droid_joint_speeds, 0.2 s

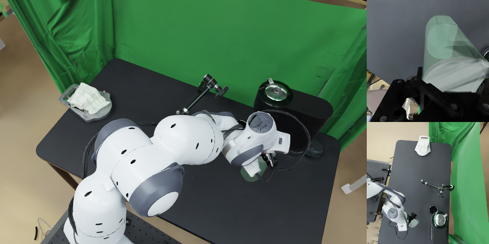R joints -10 15 -15 -126 7 158 0, 568 -274 193, 27 -15 -95, 51 86 1, 77. Camera -11 -251 1203, 47 27 -84, 50 -87 0

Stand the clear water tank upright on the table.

[-0.02, 0.08, 0.04, -0.02, 0.04, 0.10, -0.03, 0.41]
